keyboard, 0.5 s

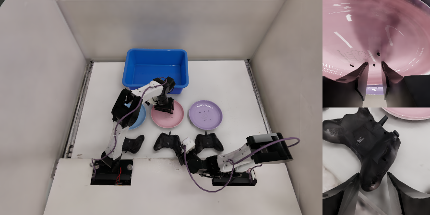R 89 930 263, -58 35 74, 79 -1 62, 44. L 49 948 507, 13 99 -4, 25 1 97, 24. Camera 967, -1 87 49, 100 1 0

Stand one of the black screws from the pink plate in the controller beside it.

R> x4 L> d1 x5
